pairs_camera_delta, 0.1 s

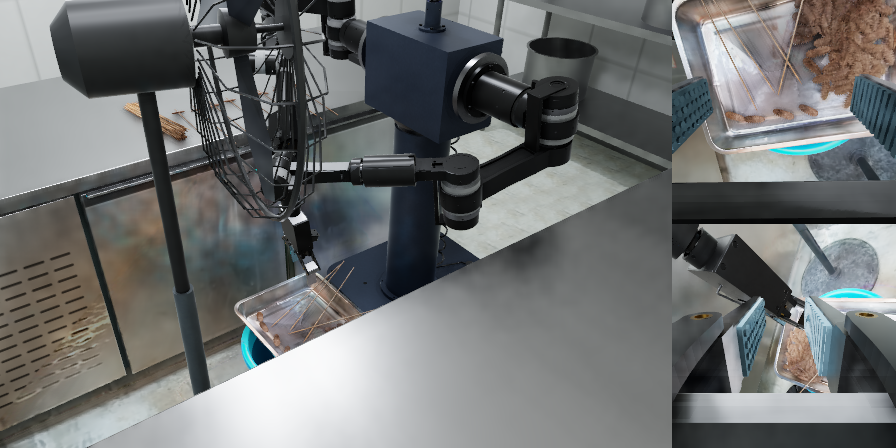R -127 -94 1500, 3 97 -24, -67 20 72, 28. L -82 123 1527, 9 73 67, 46 57 -68, 84. Camera 1522, 0 -83 -56

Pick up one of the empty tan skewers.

R: position x=+0 y=+4 z=-1 rotation rx=-0.9 ry=+0.0 rz=+0.0 grip=+1 | L: position x=+0 y=+0 z=+4 rotation rx=+0.7 ry=-0.7 rz=-0.7
